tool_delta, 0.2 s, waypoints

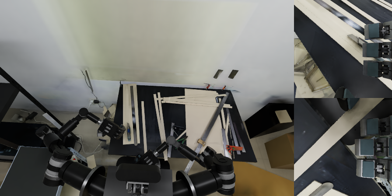R 10 1339 238, -8 88 47, 100 5 7, 20, tips -112 -67 130, -99 -99 125, -70 -110 123, -47 -128 116. L -256 1254 462, -4 87 50, 99 -2 11, 43, tips -110 65 132, -108 113 133, -85 132 132, -62 152 125. Camera 1340, 2 84 54, 100 -2 0

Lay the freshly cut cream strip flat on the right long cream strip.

R483518490502499497498t500501501i500500500r500501500 L501500500500500500499t500501499i500500500m500501500r500501500
